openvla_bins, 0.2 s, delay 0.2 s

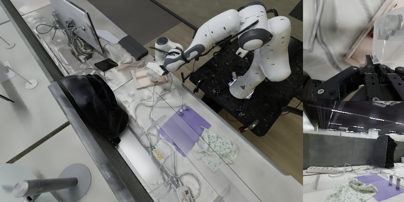R 75 -218 1139, 3 39 92, -77 -58 28, 6. Camera 1032, 0 -45 -89

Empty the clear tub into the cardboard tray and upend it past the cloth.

129 133 137 117 115 137 1
